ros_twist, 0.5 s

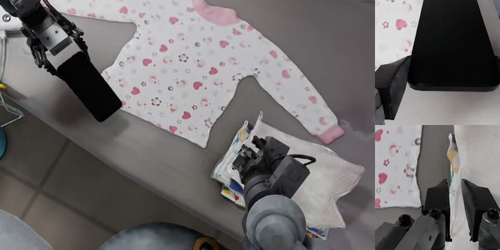R 365 36 105, 47 31 -83, 1 -94 -35, 14. L 341 443 139, -20 -51 -83, -93 35 0, 70. Camera 152 65 1149, 19 10 -98, 47 -88 0

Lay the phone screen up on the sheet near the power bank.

right_twist: {linear: {x: -0.002, y: 0.001, z: 0.046}, angular: {x: 0.01, y: 0.00, z: 0.00}}
right_gripper: {position: 0.018}
left_twist: {linear: {x: -0.046, y: 0.163, z: 0.026}, angular: {x: 0.68, y: -0.32, z: -0.25}}
left_gripper: {position: 0.054}
